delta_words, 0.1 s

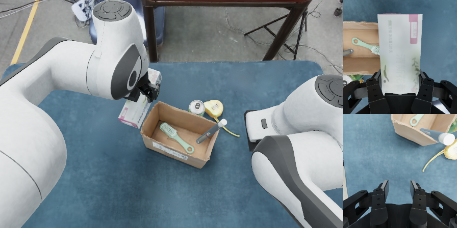R 254 630 165, -1 100 -1, -2 1 100, 38. L -89 631 326, 4 100 -1, -94 4 35, 56. Camera 873, 1 92 39, 100 -1 0

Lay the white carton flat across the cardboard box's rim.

R right 0 close 1 L right 71 up 4 near 49 cw 3 tipleft 2 close 1
